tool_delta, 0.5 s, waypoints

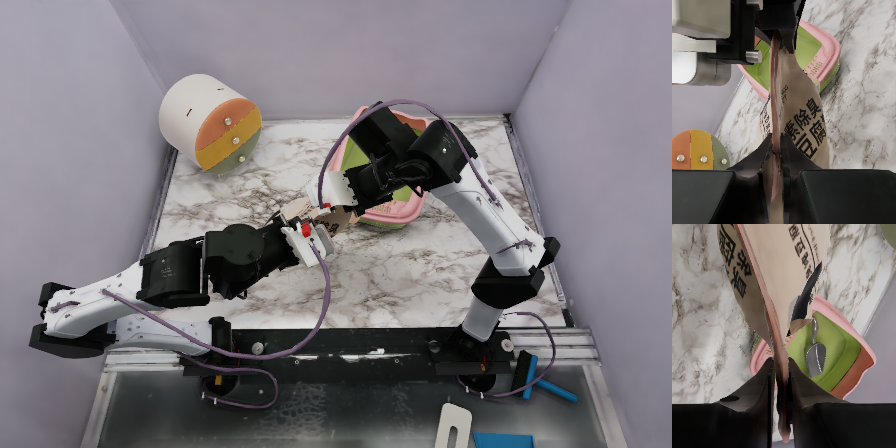R 28 601 396, -54 83 16, -38 -41 83, 10. L -64 576 320, 68 28 68, 47 56 -69, 7. Camera 951, -1 87 49, 100 2 0

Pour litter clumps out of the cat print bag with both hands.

R516521522503532517490 L526456498480477499493
